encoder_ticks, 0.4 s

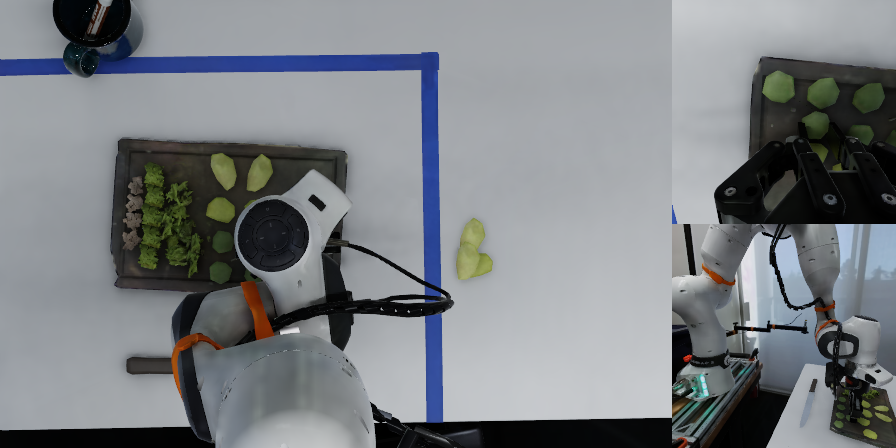R joints 2 33 0 -133 -2 168 9, 501 20 27, 1 1 -100, 10 100 1, 28. Camera 450 -32 1117, 7 -1 -100, -15 -99 0
2070,2425,2045,531,2023,3955,2154,28

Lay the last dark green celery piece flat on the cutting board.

2072,2423,2044,528,2023,3952,2156,0
